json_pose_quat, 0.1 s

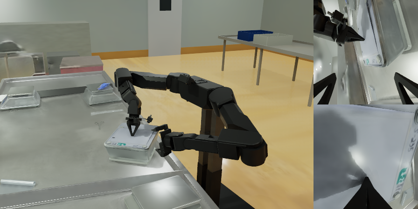R 482 -100 136, 26 29 -92, 63 68 39, 0. L 450 105 184, 21 -93 -29, -6 29 -96, 99. Base. Camera 1087 1240 843, -46 -82 -34, -87 49 0
{"right": {"position": [0.482, -0.100, 0.136], "rotation": [0.071, 0.357, 0.913, 0.186], "gripper": 0.000}, "left": {"position": [0.450, 0.105, 0.184], "rotation": [0.065, -0.088, 0.799, -0.591], "gripper": 0.099}, "base": [0.000, 0.000, 0.000]}

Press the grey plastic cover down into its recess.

{"right": {"position": [0.480, -0.099, 0.137], "rotation": [0.065, 0.354, 0.916, 0.177]}, "left": {"gripper": 0.100}, "base": [0.000, 0.000, -0.001]}
